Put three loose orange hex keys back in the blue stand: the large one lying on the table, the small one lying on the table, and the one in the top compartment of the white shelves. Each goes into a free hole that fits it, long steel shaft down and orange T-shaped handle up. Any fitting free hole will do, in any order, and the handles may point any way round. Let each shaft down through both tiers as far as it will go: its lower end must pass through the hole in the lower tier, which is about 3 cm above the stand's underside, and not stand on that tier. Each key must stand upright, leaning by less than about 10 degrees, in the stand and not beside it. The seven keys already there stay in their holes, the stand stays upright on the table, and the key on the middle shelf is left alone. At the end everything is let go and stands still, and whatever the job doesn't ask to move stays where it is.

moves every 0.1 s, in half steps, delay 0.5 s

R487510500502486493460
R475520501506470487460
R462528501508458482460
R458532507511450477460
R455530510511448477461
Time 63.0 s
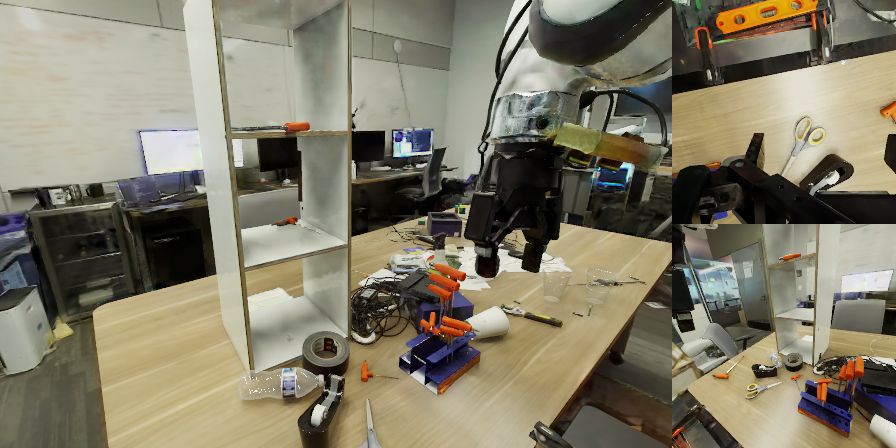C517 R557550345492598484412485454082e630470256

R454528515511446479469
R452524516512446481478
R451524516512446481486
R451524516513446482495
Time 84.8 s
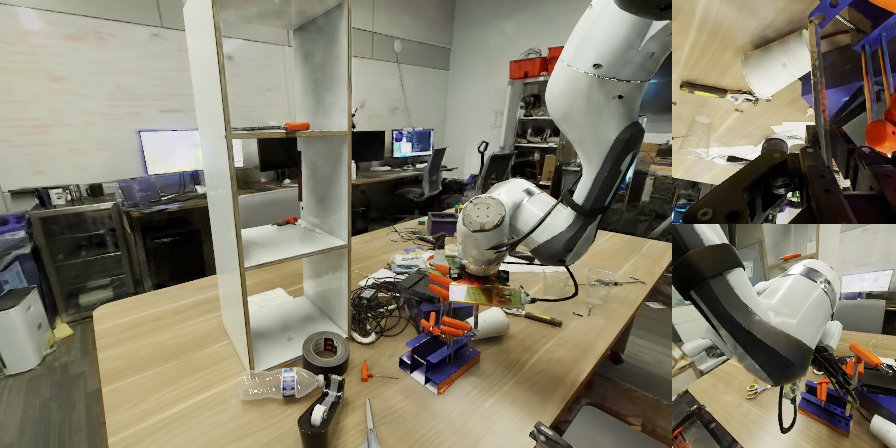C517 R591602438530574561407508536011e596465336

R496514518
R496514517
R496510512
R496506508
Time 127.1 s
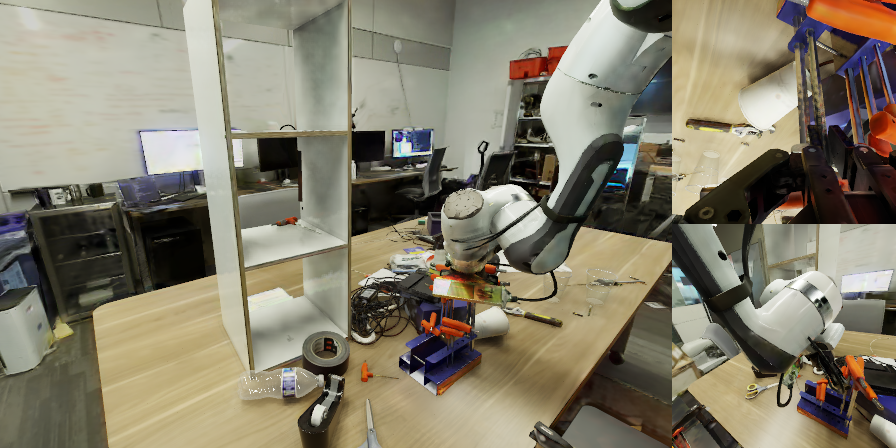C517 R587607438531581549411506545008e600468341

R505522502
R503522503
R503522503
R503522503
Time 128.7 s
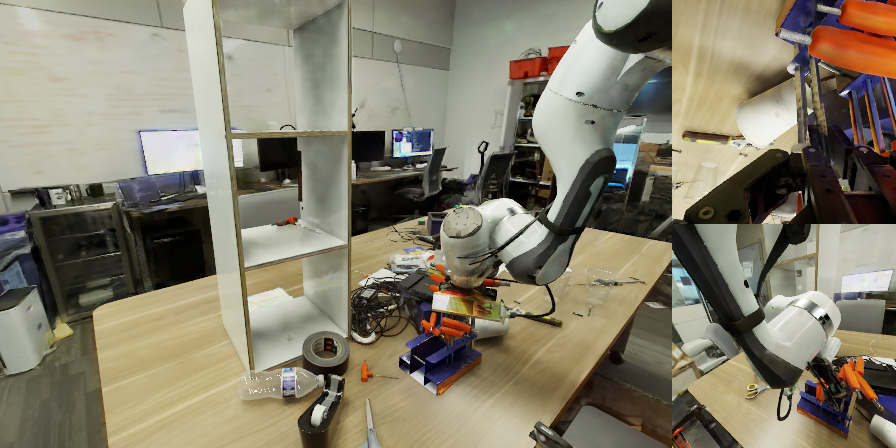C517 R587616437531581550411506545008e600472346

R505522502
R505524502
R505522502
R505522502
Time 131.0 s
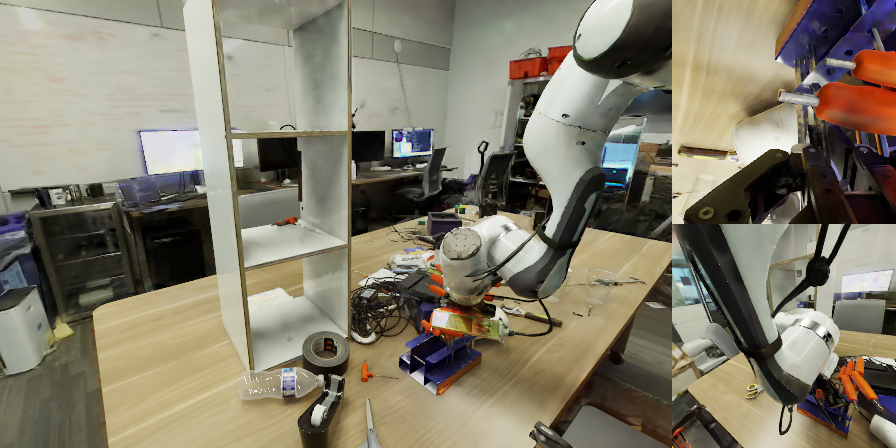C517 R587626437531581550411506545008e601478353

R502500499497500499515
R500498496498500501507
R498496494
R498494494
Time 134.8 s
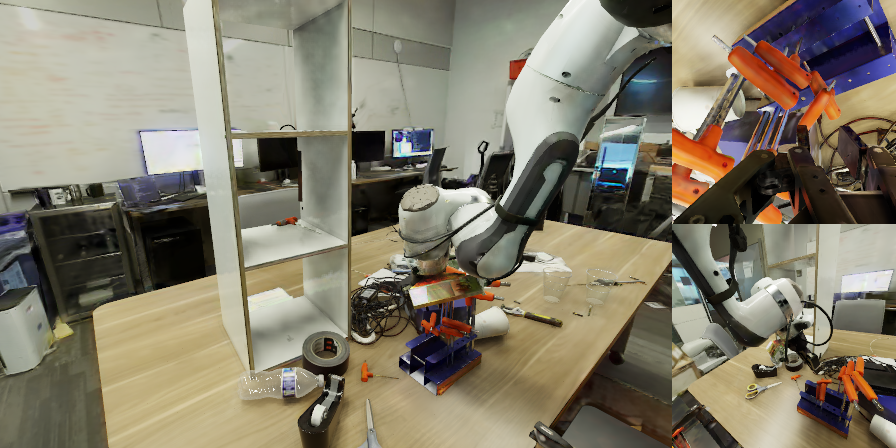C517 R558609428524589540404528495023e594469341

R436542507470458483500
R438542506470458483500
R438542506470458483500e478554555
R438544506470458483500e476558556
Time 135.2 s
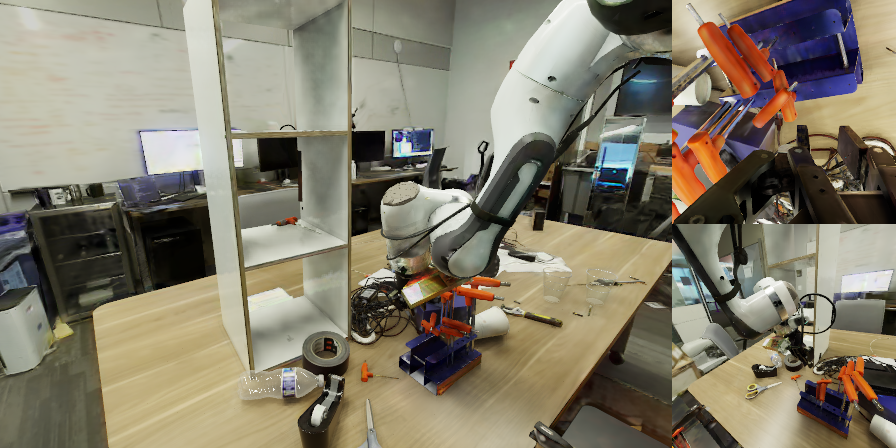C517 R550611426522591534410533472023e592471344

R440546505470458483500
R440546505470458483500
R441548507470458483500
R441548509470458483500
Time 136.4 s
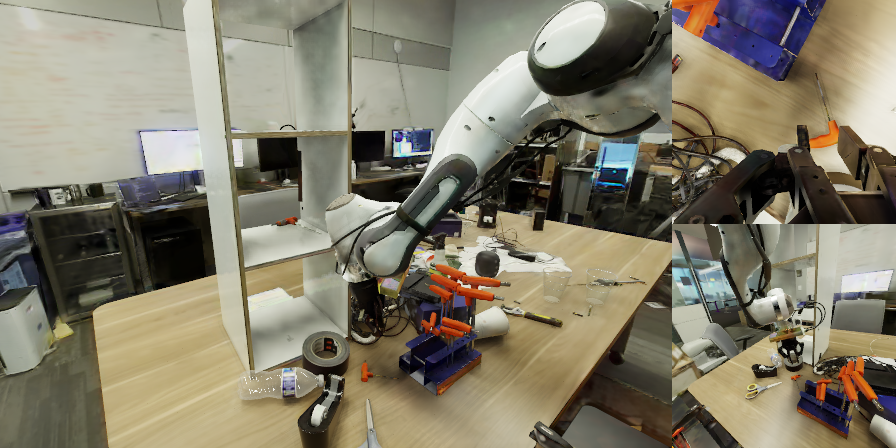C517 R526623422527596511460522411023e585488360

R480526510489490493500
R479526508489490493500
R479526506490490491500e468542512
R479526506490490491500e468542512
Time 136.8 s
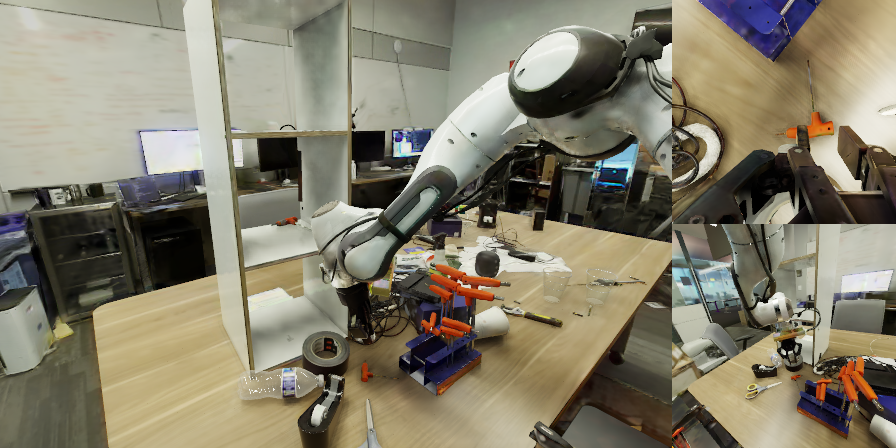C517 R520628422529595507476514404023e582495363

R485522506493494492500
R491520510495498493500
R498518511498502494500
R502516512500502494500
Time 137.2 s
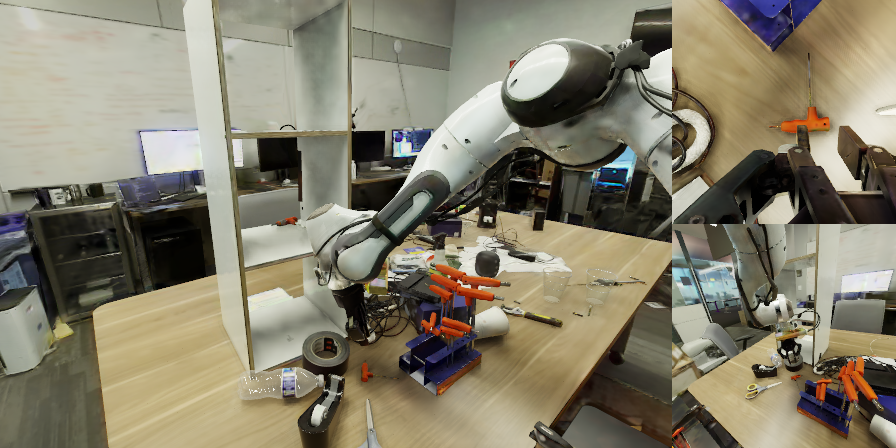C517 R518629422530595505484510402023e581498365

R503516509500504494500
R503516509500504494500
R501514508500504496500
R498510507
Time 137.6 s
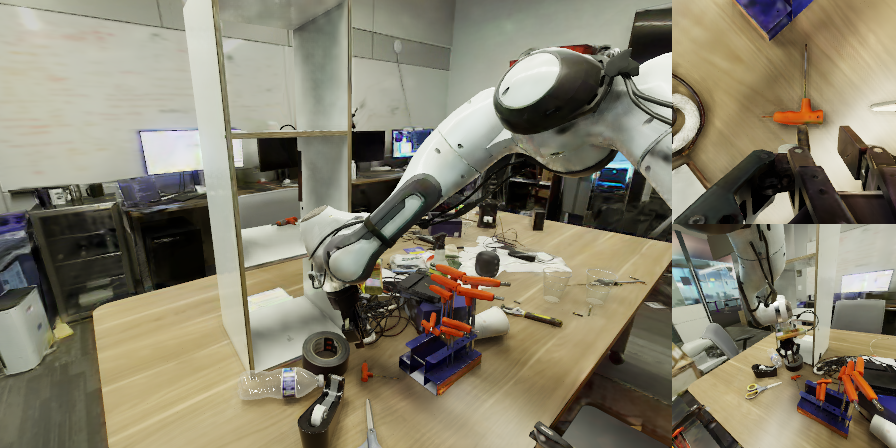C517 R516630422530595503489507401023e579500366

R497506503
hold
hold
hold
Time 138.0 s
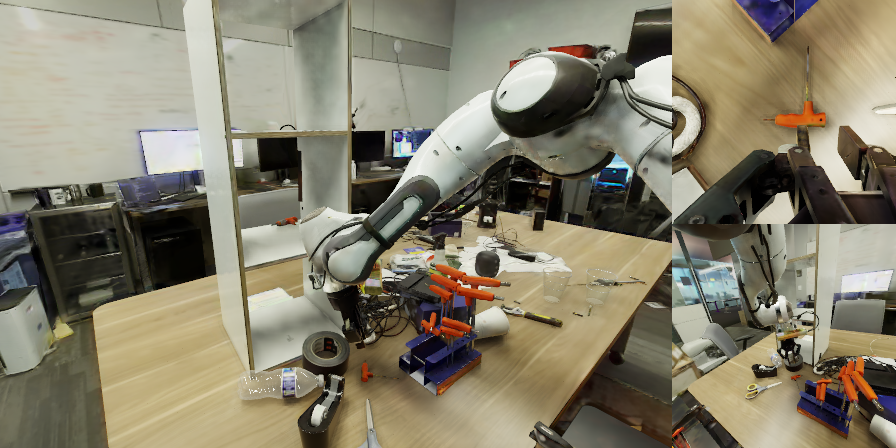C517 R516631422532595503489506401023e578501366

R502496499
R502498499
R502498499
R502498499
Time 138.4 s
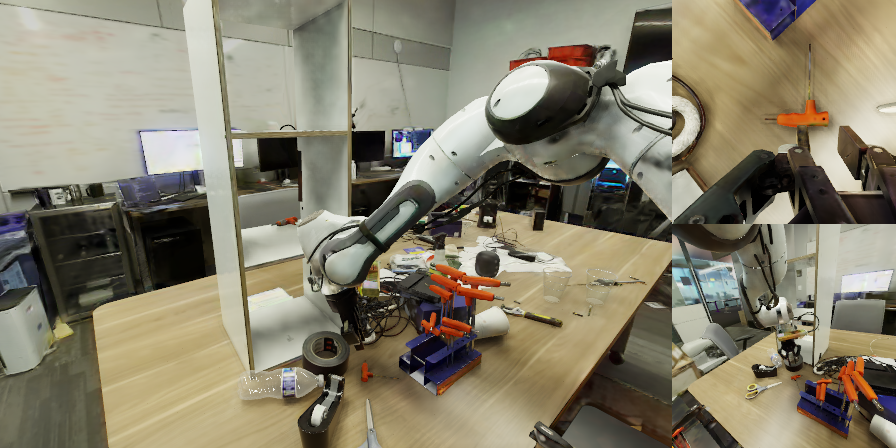C517 R516633423533595502488506401023e577503366

R502498499
R502498499
R502498499
R502498499
R502498499
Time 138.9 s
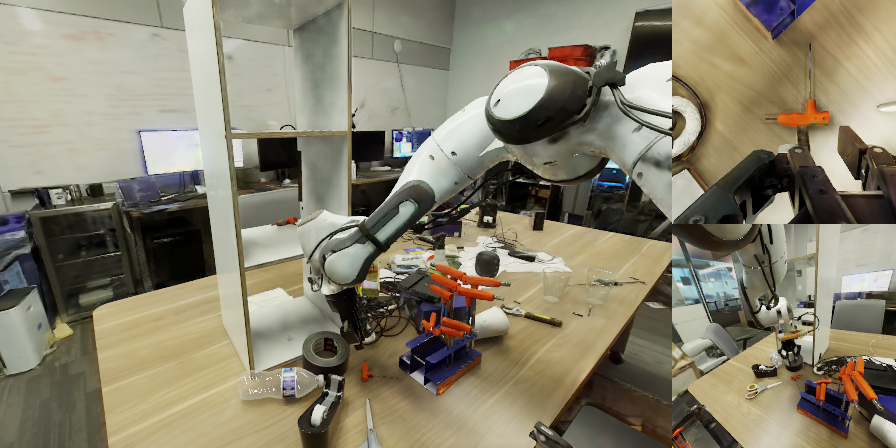C517 R516633423533595502487507401023e577503366

R502498499
R502498499
hold
R502498499
R515524499
R526552501
R526554501
R524572502
R520580501
R513574501
R509572501
R505564502
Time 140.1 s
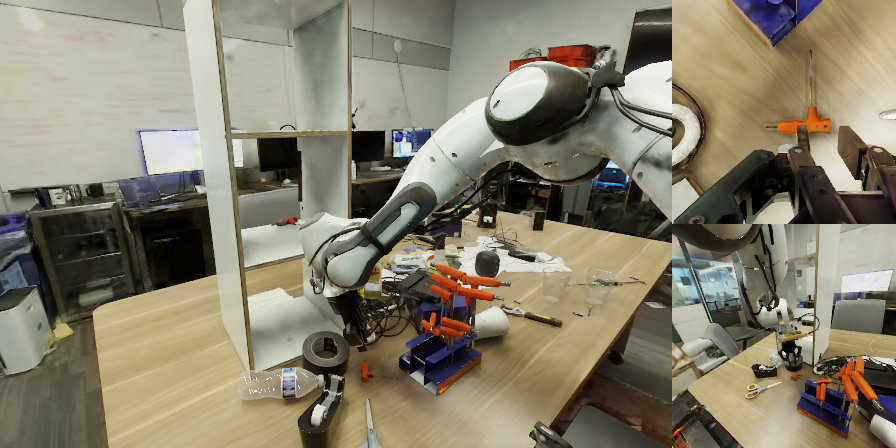C517 R518635423534594502487507401023e577504367

R501556504
R498550505
R494546507
R490542508
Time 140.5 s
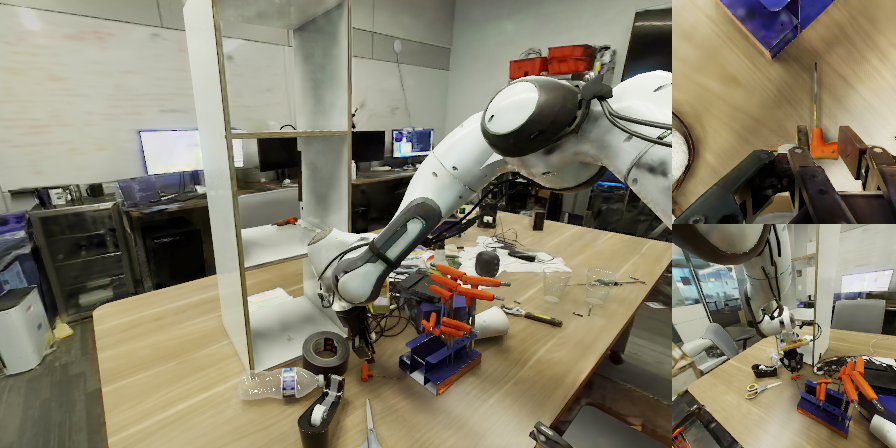C517 R523644423535594502488507401023e578507368

R489534511
R487532511
R486534514
R487536511
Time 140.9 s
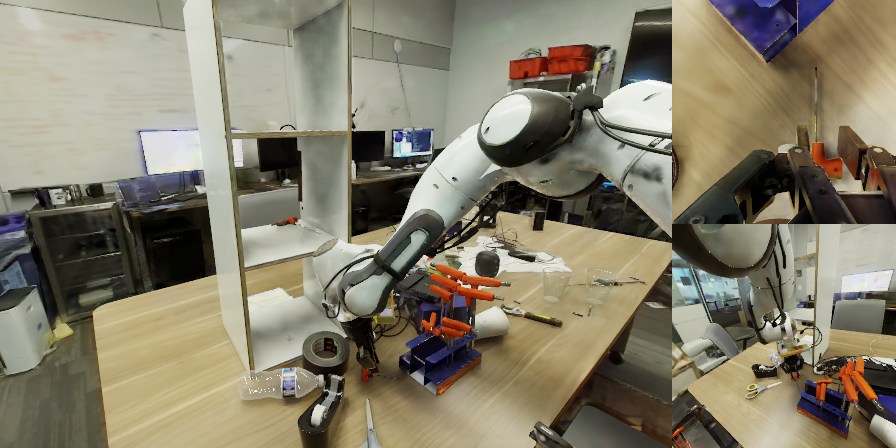C517 R526650422535594502488507401023e578510370

R487536511e484528504
R485532512e486526503
R485526510
R482522509
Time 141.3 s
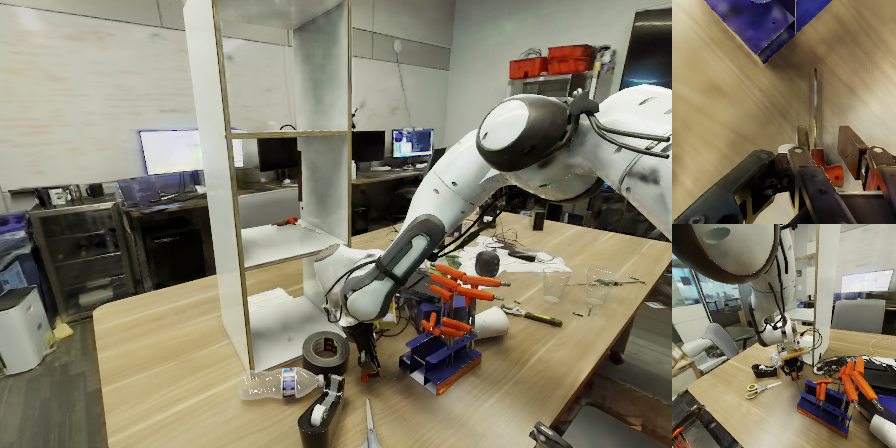C517 R526652422535594502488507401023e578512370

R484520508
R484520508
R486520507
R487518505
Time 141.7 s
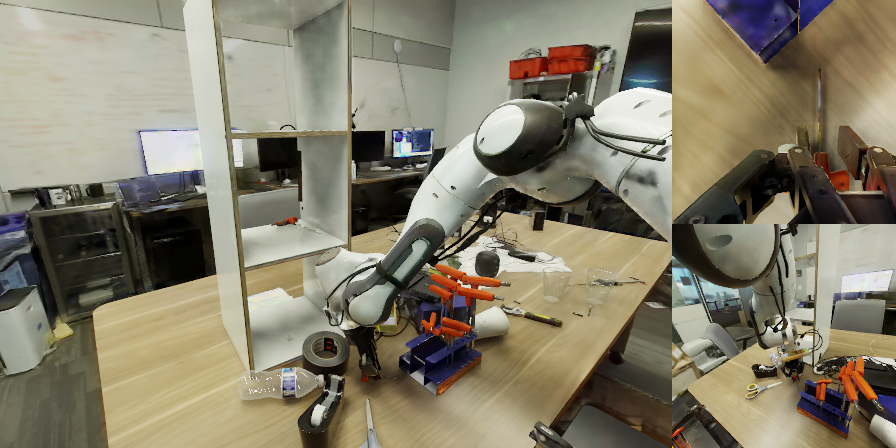C517 R527655422535594503488507401023e577513370

R491514503
R494508502
R497508499
R499508496
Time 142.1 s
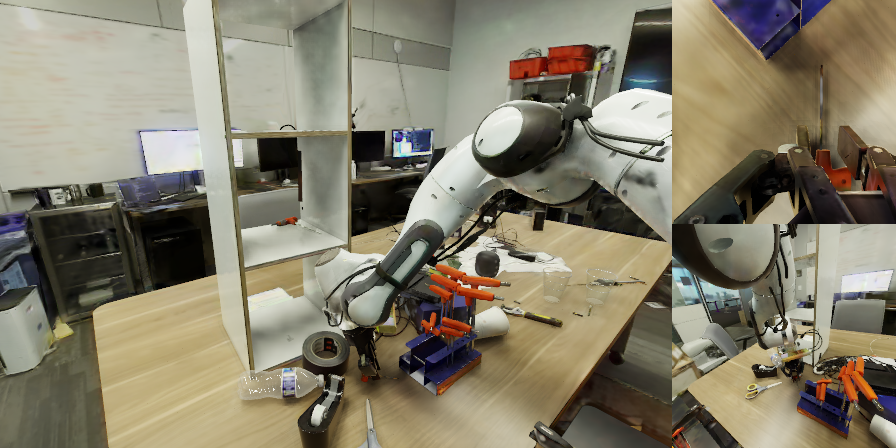C517 R526655423534594503488508401023e577513370

R500508496
R500508494
R500502494498498501477
R500496494498498501477
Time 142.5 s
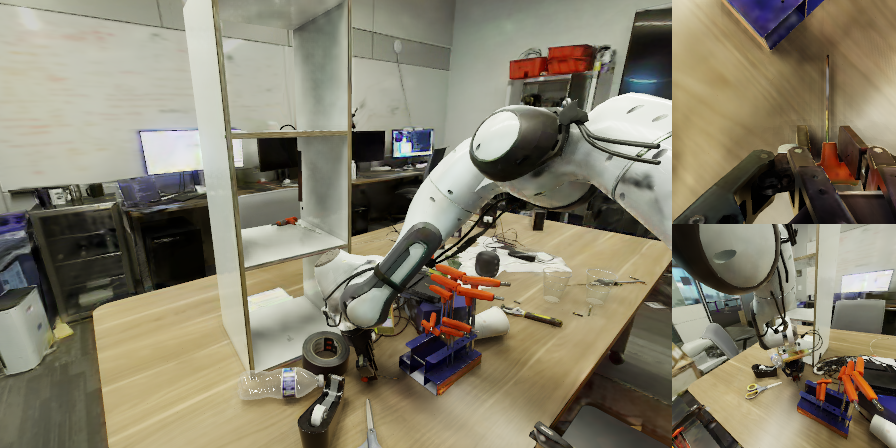C517 R524656424533594504488508401023e576515371

R500494494498498501480
R502494495497500499488
R502494495497500499489
R502494495497500499489
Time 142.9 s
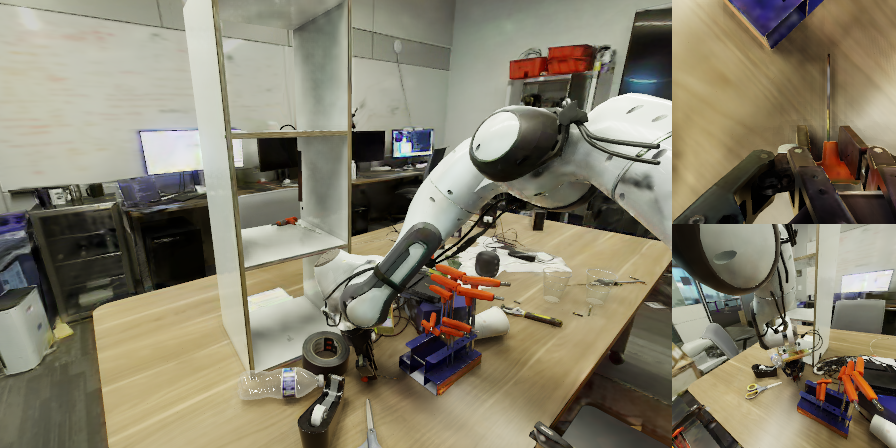C517 R524656424533594504488508401022e576515371

R502494495497500499489
R502494495
R502494495
R504494494
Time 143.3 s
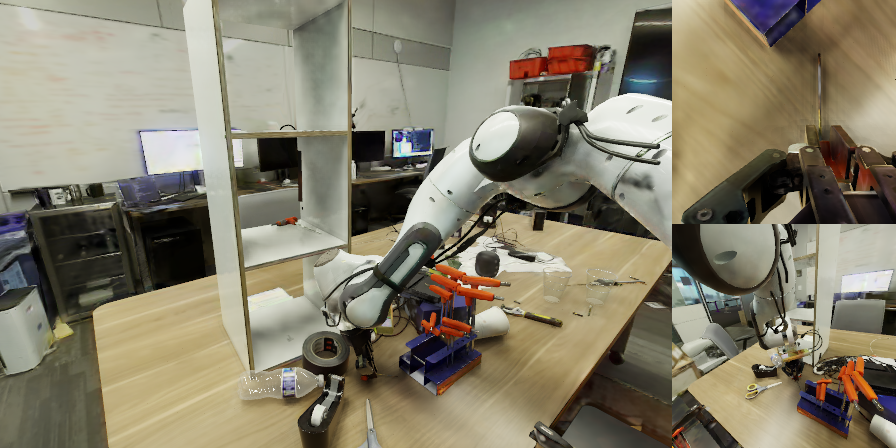C517 R524656424533594504488508401011e576515371

R504494494
R505494496
R505494496
R503494497
R504494499
R502494499
R503494501
R501494502
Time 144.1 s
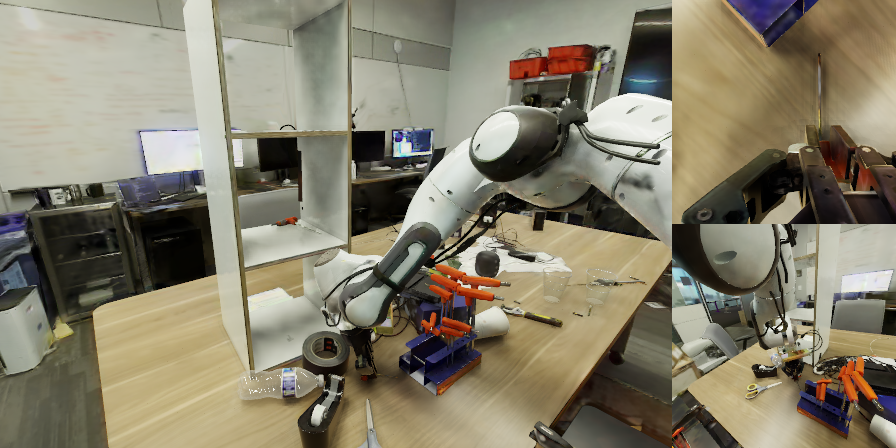C517 R524656423533594503487507401011e576515371

R501494502
R503494501
R503496501
R503496501
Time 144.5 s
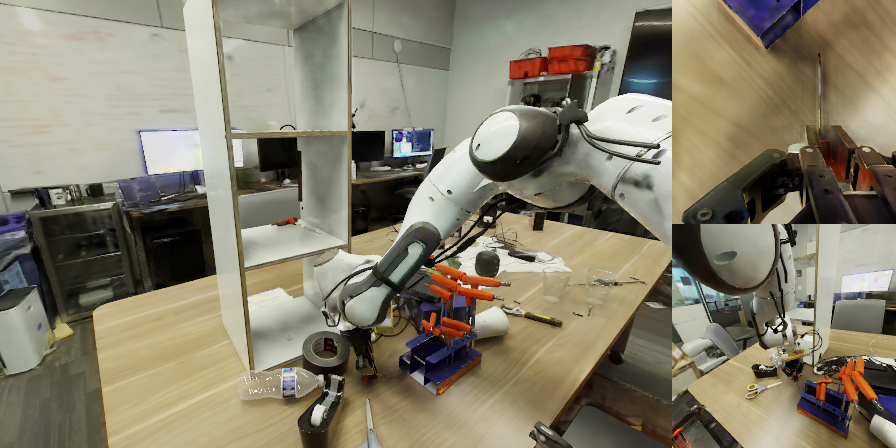C517 R524656423533594502488507401011e576515371

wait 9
R500470500
R500442500
R500420500502502499490
R503408497502504499490
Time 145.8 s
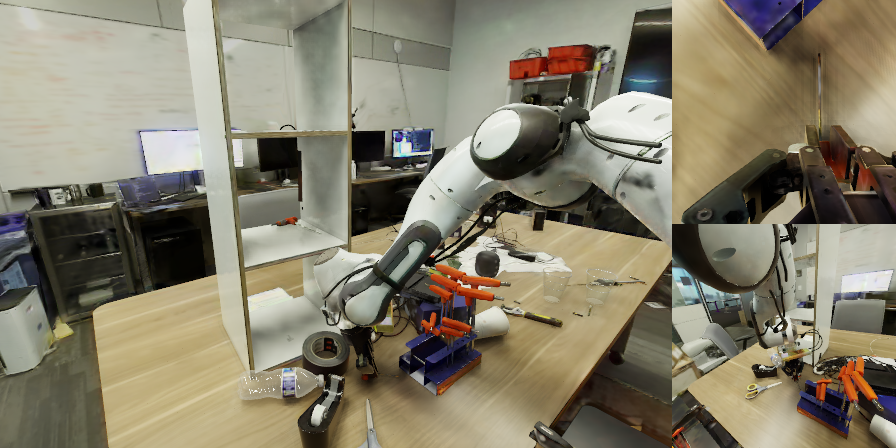C517 R524655423533594502488507401011e576514370

R506426493509514495490
R508446493516524492490
R507470491524536489490
R505486492529542487490
R505492496533546486490
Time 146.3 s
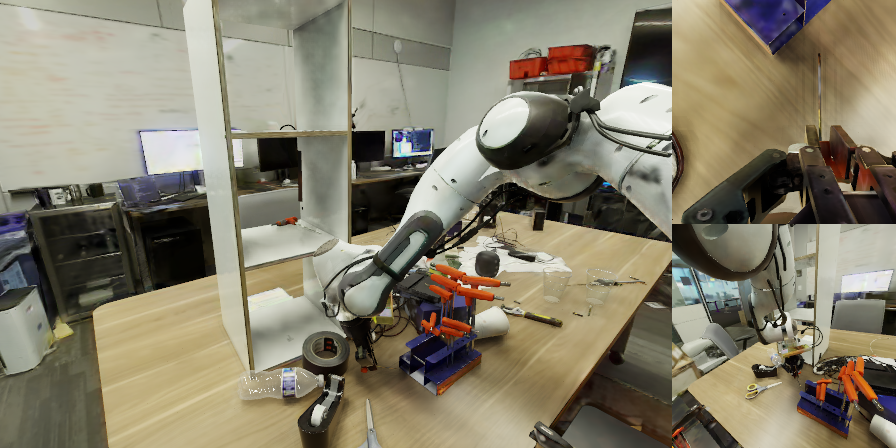C517 R524646424533594503487508401011e578509369

R505494502537546486490
R505490507542546487490e445488472
R507488512545544488490e446488471
R509484512545544488490
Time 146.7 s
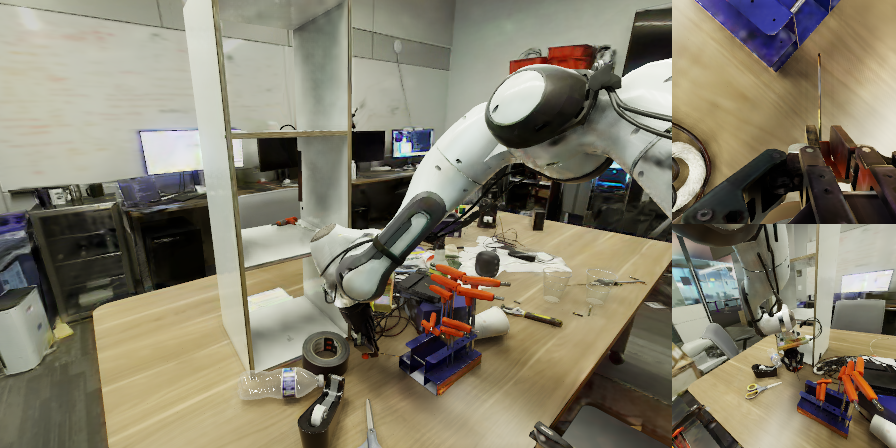C517 R525639423537593506475516405011e577503366

R509482512545542490490
R511482513546542491490
R513480512548540491490
R517480511548540493490
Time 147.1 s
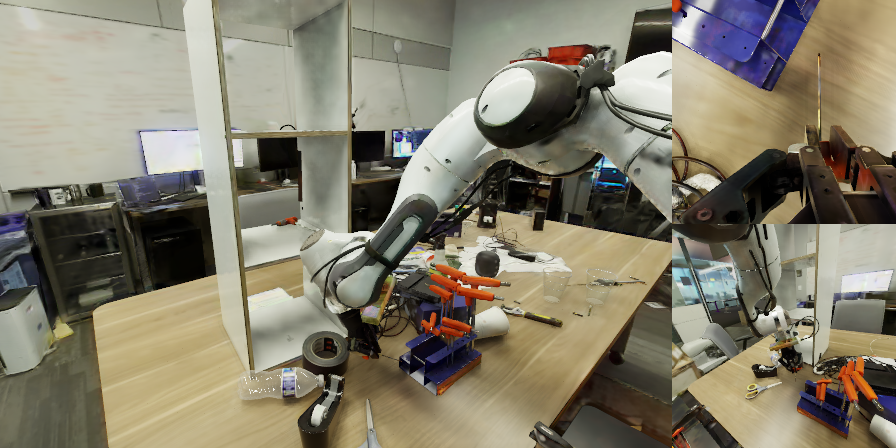C517 R526639422544589510458530415011e572501364

R519478510548540493490
R520476508549538495490
R522474507551538494490
R525472504552536496490
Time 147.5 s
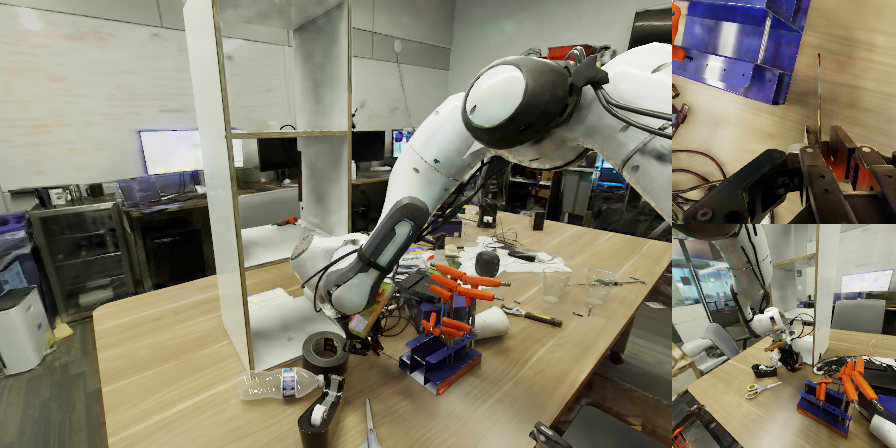C517 R527636422552584516441549436011e566500360

R528470500552536496490
R531468497552534496490
R534468494552534498490
R538466492552532498490
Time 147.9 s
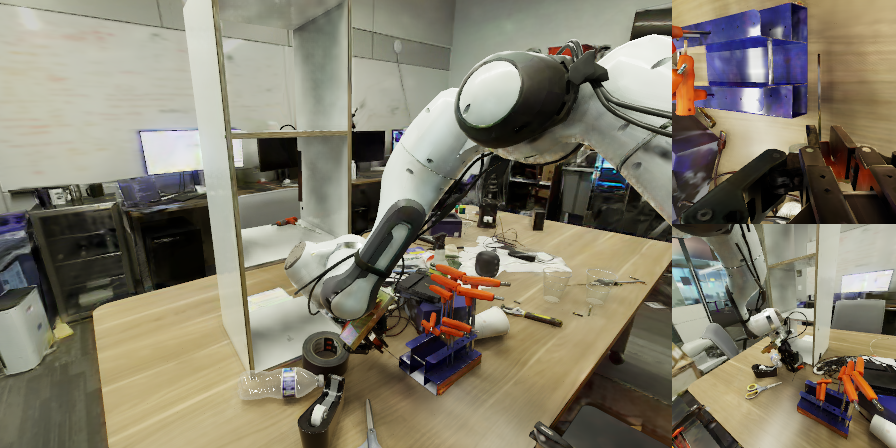C517 R530634422557579521433560457011e563498358

R541464489554532497490
R545464488555530499490
R546464485555528499490
R546464485556526501490
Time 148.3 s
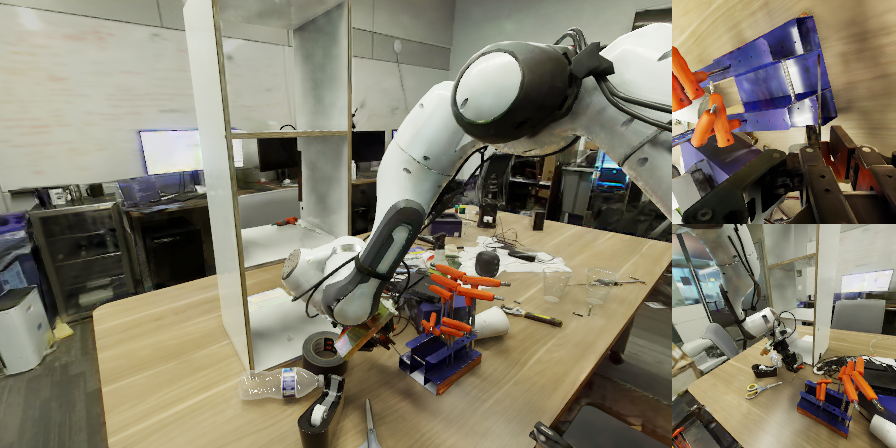C517 R534630420564572526428568486011e560496354

R548464484556524501490
R547466489558522502490e482474462
R545468490559520504490e482478462
R543472495559518504490
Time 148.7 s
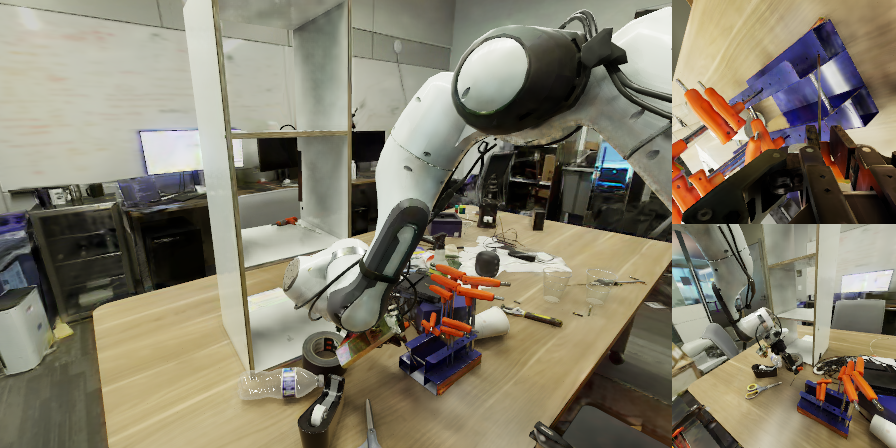C517 R541626418570565530429569515011e559492351

R540474498560516506490
R536478504558514508490
R531482510557512511490
R519488510544506509490
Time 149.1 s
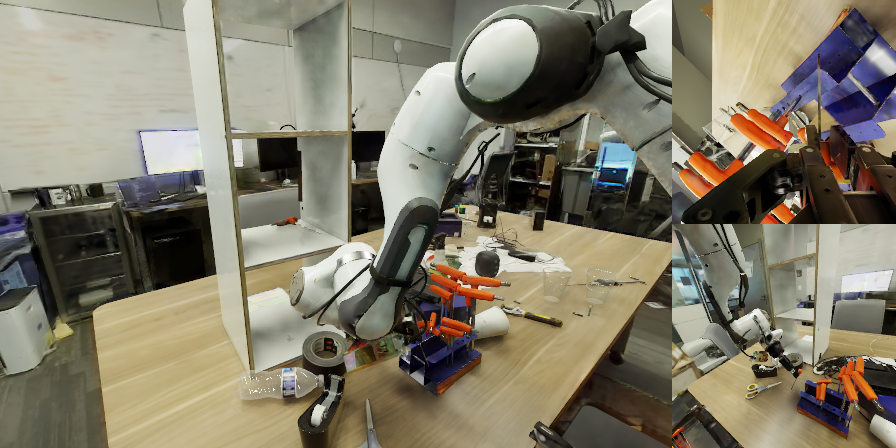C517 R549622414575556535434562542011e558489347

R514490514541504508490
R510490515540502509490
R508492516540502509490
R501494515530500506490
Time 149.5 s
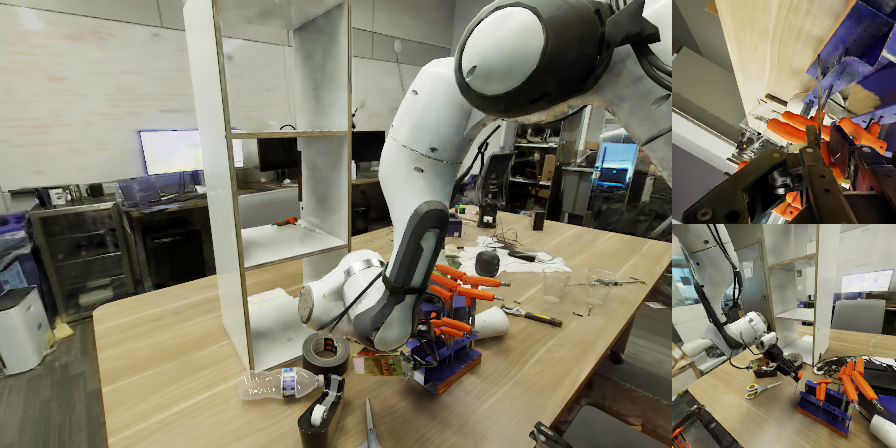C517 R557619412578548541439546564011e556487343

R502494516528498507490
R501496519531498508490
R503496520536500510490
R503498518531500508490
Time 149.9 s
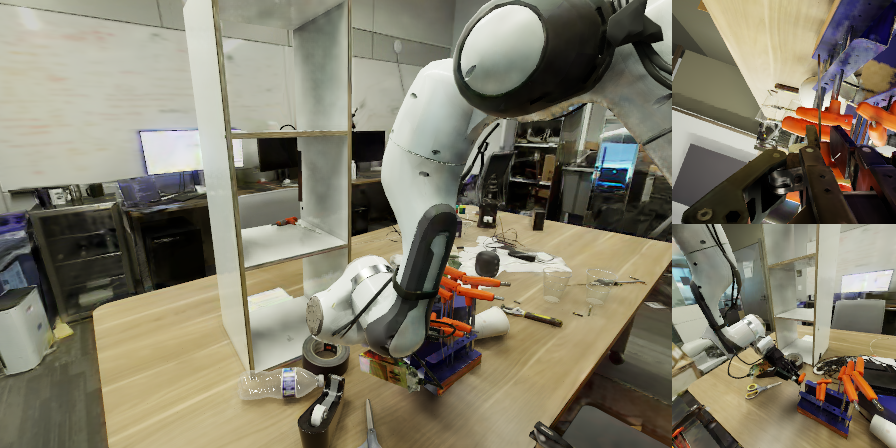C517 R561618413579543545441530575011e555486342

R497500516521498505490
R490502514514496503490e481508490
R488502513510494503490e481508490
R486504514507494502490
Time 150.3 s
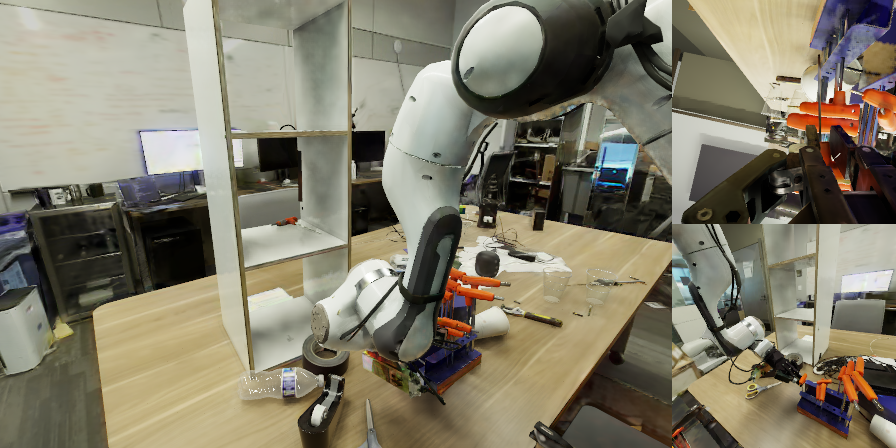C517 R563617414578539548442518579011e555486342

R485508510505494502490
R486510509503494503490
R491510510
R496510508
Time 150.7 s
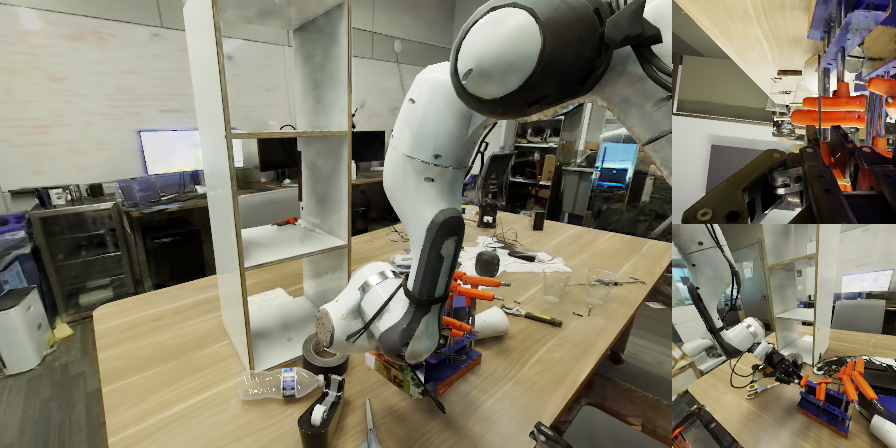C517 R565616414579537550443510582011e554486341

R500508504
R499504503
hold
R497500503
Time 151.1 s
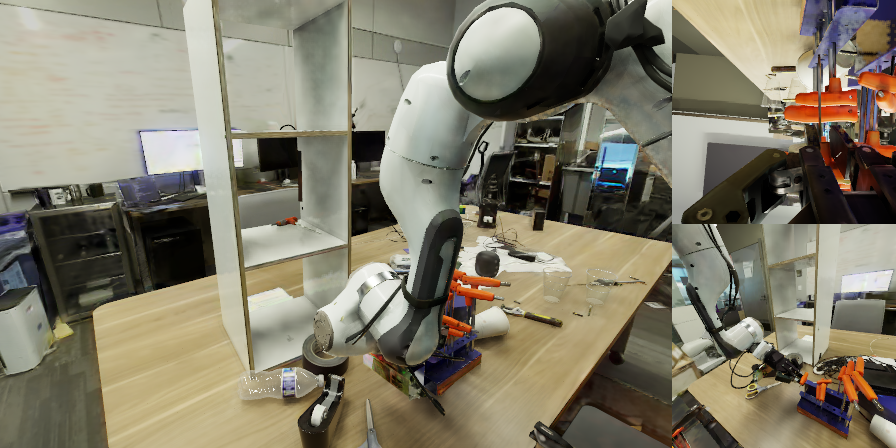C517 R564616415577536552442508581011e553487340

R497500503
hold
hold
hold
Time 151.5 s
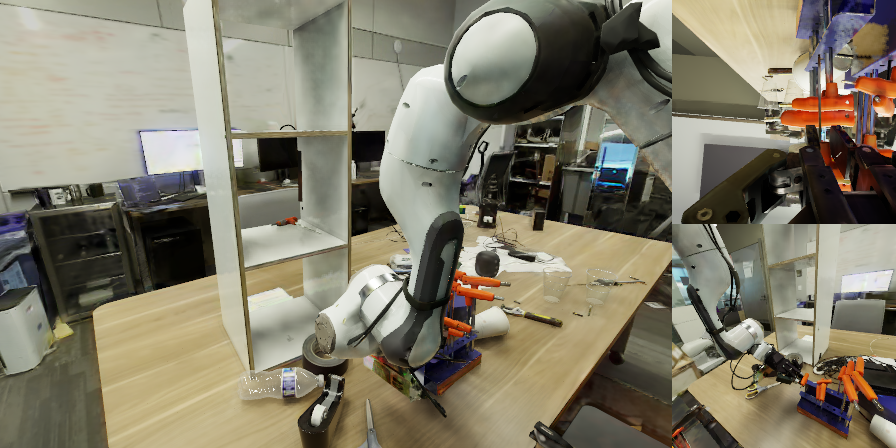C517 R564617415577536553441508580011e552487340

hold
hold
hold
hold
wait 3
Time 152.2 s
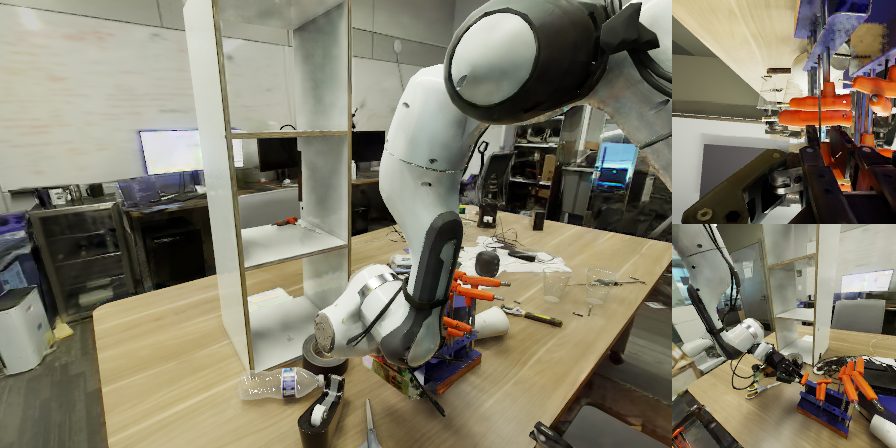C517 R563617416577536553441507580011e552487340

R501500504
R503502509
R506506515
R506508517
R507510519
R507512519
R508512521498502501490e491514503
R506512517e490512502
R505512513
R500512504
R497514499
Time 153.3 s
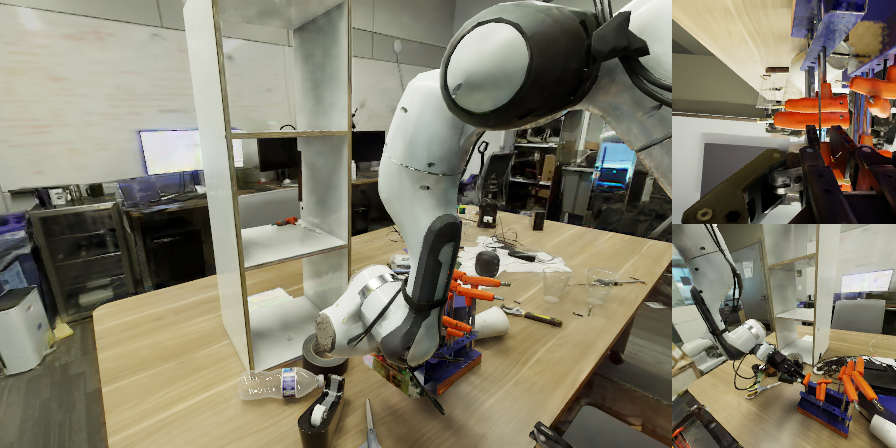C517 R564618418577535553441507580011e552489341

R497514497
R499514496
R499514496
R500512496e484510491
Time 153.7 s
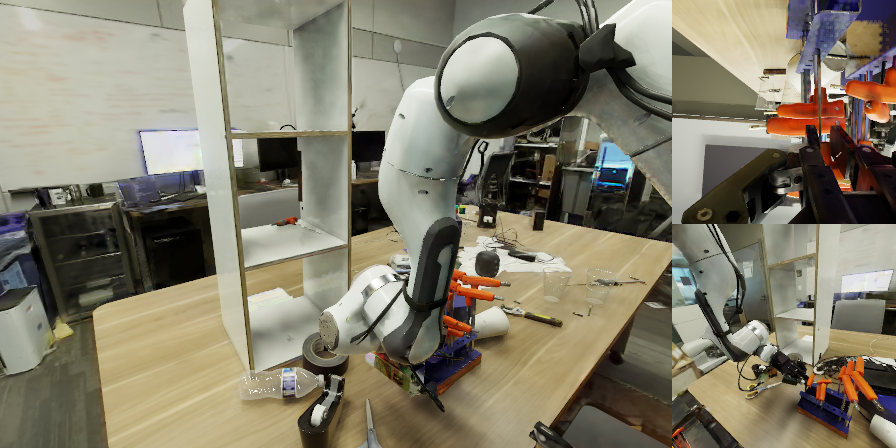C517 R565619421577536553441506581011e551490342

R499508496e486506490
R500504496
R499502492
R501502491
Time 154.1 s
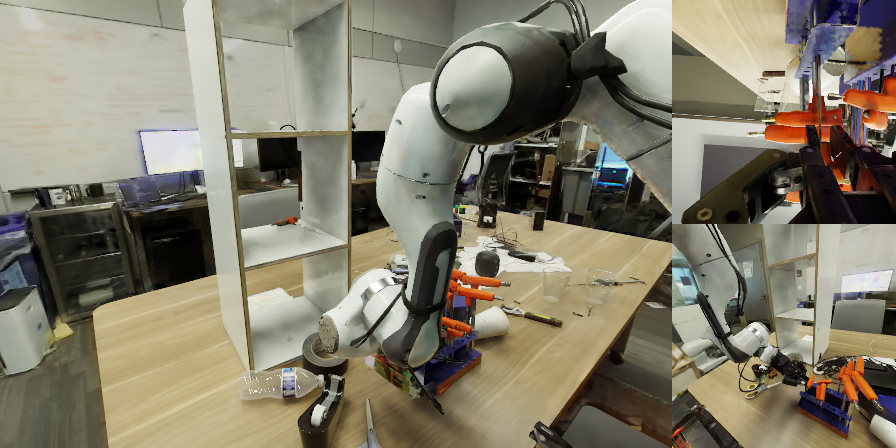C517 R565621421577536553441507581011e550491342

R501502491
R500502494
R500500496
hold
